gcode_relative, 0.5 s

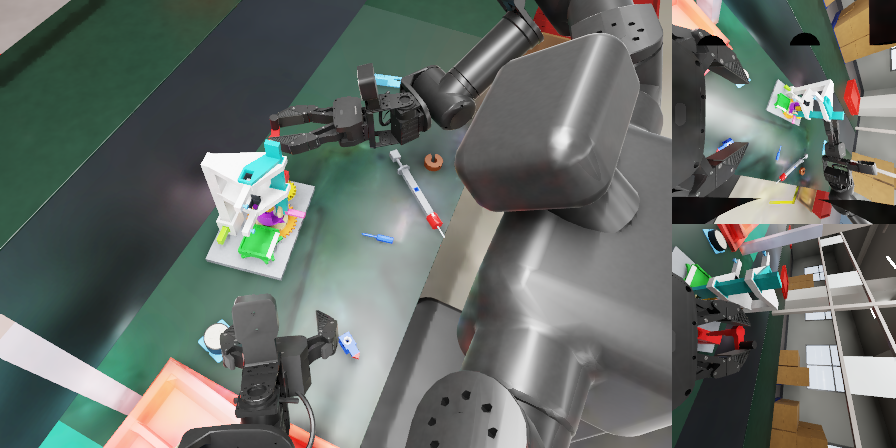R 505 -183 197, 85 49 -17, 50 -87 -2, 48. L 296 137 191, 40 -58 -71, -82 -57 0, 108. Camera 101 321 886, 25 -46 -85, -88 -47 0

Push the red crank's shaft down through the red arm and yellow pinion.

T1 G91 G1 X0.5 Y0.1 Z-14.2 A0.7 B-0.1 C-0.6 S5.1
T2 G91 G1 X0.0 Y0.0 Z0.0 A0.0 B0.0 C0.0 S107.8
